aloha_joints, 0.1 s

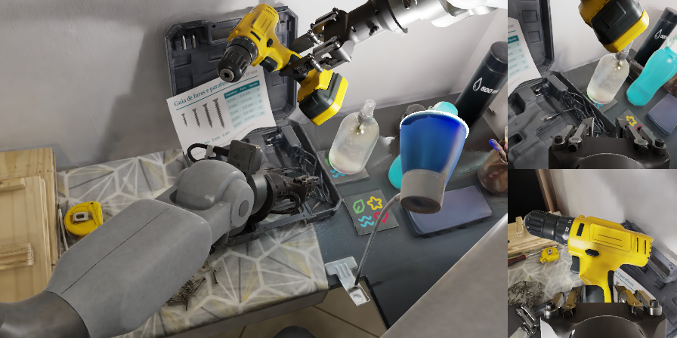R joints 80 1 -125 111 71 -30 -23, 492 -264 280, 50 51 -70, 70 -72 -3, 43. L joints 1 -69 69 -90 -78 22 0, 366 -230 128, 6 -81 -58, -88 -31 35, 34. Camera 84 256 901, 37 -45 -81, -65 -75 11
[0.024, -1.204, 1.198, -1.578, -1.366, 0.382, -0.001, 0.38, 1.405, 0.019, -2.185, 1.939, 1.243, -0.516, -0.400, 0.48]

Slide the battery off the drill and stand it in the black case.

[0.028, -1.169, 1.130, -1.591, -1.507, 0.429, 0.015, 0.50, 1.405, 0.019, -2.185, 1.939, 1.243, -0.516, -0.400, 0.00]
